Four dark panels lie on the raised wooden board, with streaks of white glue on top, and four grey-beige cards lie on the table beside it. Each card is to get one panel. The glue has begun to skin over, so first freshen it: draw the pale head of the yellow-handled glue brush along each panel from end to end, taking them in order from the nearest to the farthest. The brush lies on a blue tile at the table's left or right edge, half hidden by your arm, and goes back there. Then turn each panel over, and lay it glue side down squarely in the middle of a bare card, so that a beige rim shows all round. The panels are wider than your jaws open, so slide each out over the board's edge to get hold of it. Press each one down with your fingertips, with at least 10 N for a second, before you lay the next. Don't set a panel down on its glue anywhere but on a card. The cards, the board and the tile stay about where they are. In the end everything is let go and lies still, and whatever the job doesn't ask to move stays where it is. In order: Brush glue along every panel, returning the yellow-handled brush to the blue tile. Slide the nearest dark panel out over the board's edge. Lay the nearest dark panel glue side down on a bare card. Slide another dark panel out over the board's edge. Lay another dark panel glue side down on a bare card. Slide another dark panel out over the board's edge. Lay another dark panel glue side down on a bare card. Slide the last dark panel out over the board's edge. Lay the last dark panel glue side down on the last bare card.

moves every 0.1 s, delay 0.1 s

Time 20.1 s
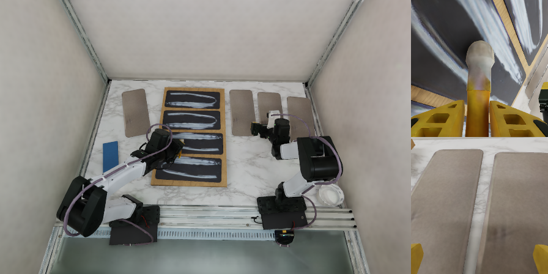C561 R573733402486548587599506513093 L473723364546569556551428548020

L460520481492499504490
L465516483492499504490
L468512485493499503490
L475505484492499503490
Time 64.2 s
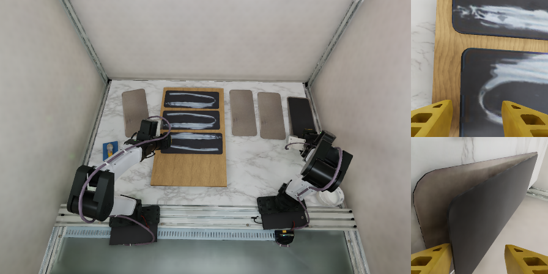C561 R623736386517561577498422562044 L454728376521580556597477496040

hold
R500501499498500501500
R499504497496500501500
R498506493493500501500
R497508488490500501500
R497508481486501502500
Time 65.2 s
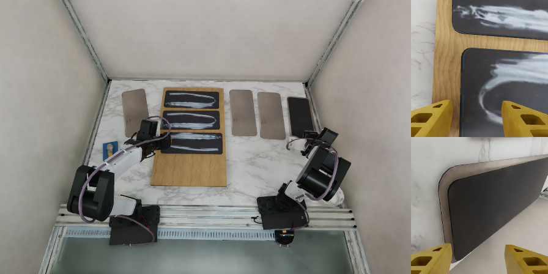C561 R622735381516573567499432574044 L454728376521580556597477496040

R489510458457506511500
R490504469457508511500
R491505476457511512500
R493512487466526517500
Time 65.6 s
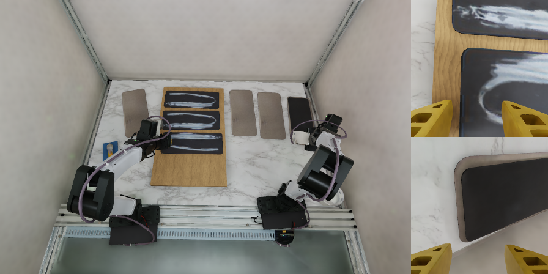C561 R623730379515589543505456590044 L454728376521580556597477496040

R495515498475539520500
R496517510484552522500
R497518520490560523500
R496519526493564523460
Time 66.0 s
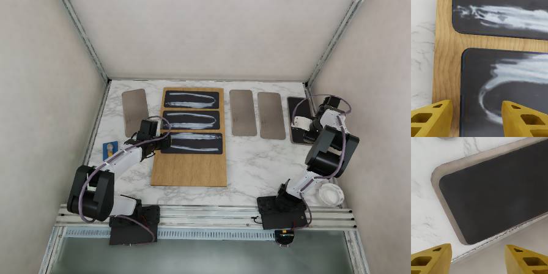C561 R624729387511597524539474588044 L454728376521580556597477496040

R496521528494565523460
R496523529495565523477
R495525530495565523500
R495526530495561522500
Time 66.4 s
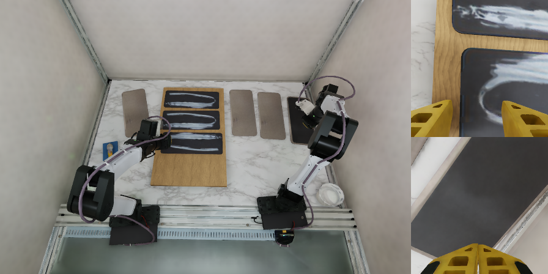C561 R627731400507598520585483551000 L454728376521580556597477496040

R494528530496556521500
R495531526497544518500
R495534521497533515500
R494539512496520511500
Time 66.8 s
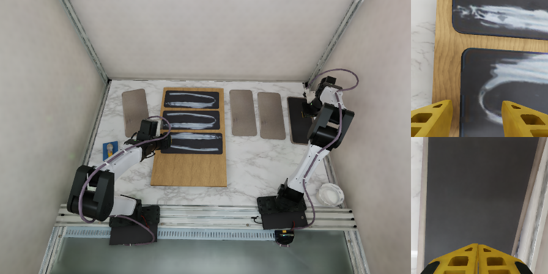C561 R629735413504597522600495505000 L454728376521580556597477496040

R494541507495512509500
R491543497493506508500
R491542493492504507500
R489542484490503507500
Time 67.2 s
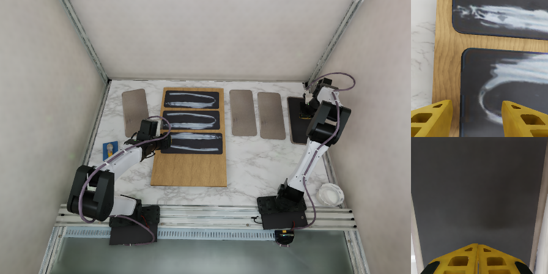C561 R628742414502598518600499493000 L454728376521580556597477496040

R488544476487503507500
R484550463481502508500
R480558451476502510500
R477565442472502511500
